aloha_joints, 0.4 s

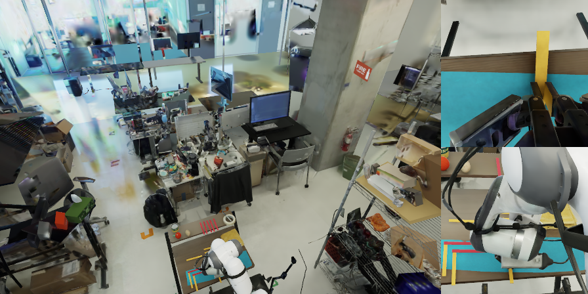R joints 17 39 -7 -134 29 173 -17, 468 43 20, -1 0 -100, 0 100 0, 11. Camera -528 370 2040, 77 -27 -57, -33 -95 0
[0.296, 0.688, -0.118, -2.335, 0.501, 3.011, -0.289, 0.13]

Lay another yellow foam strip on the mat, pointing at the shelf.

[0.298, 0.681, -0.119, -2.340, 0.500, 3.009, -0.287, 0.00]
